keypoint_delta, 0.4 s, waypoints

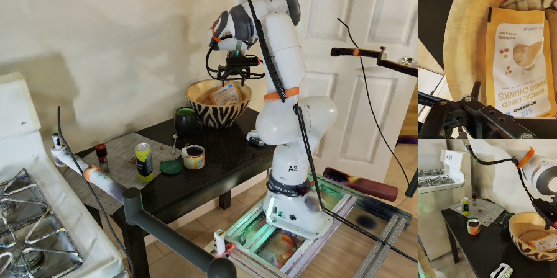R 112 693 1597, -4 100 9, -99 -2 -17, 88. Camera 859, 0 52 85, 100 0 0

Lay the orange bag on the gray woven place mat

R500552504489503502499498500
